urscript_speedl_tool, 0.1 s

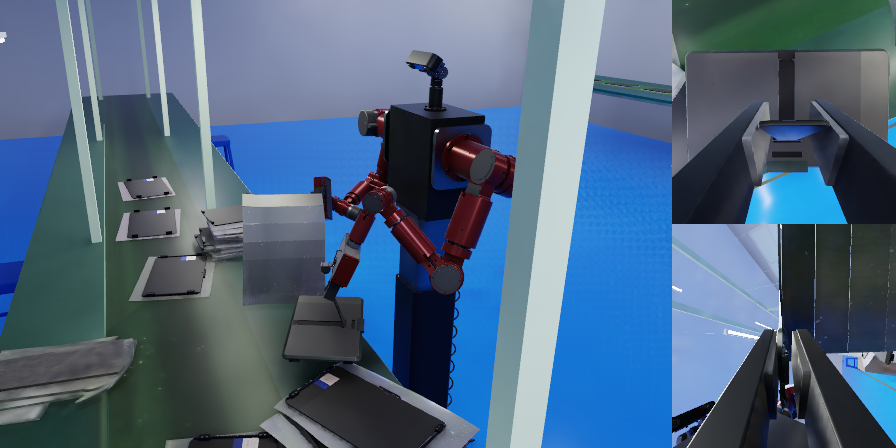R -69 610 1953, -23 -39 -89, 4 91 -41, 9. L -14 718 1441, -40 92 2, 5 0 100, 28. Camera 935, 0 34 94, 100 0 0

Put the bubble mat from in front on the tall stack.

speedl(in_tool([0.151, -0.220, 0.049, 0.21, 0.54, -0.14]), a=5) # right
rq_move(255) # right
speedl(in_tool([-0.006, 0.251, 0.054, -0.13, 0.01, 0.30]), a=5) # left
rq_move(225) # left
